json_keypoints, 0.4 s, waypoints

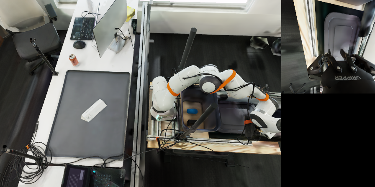R 652 -137 145, -3 27 -96, -1 96 27, 46. Camera -118 -581 1463, -3 46 -89, 100 6 0
{"arm": {"points": [656.1, -168.6, 261.1, 652.9, -168.6, 136.6, 652.0, -104.9, 154.2]}}

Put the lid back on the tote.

{"arm": {"points": [670.1, -203.4, 207.0, 669.5, -202.0, 82.6, 669.5, -138.6, 100.8]}}
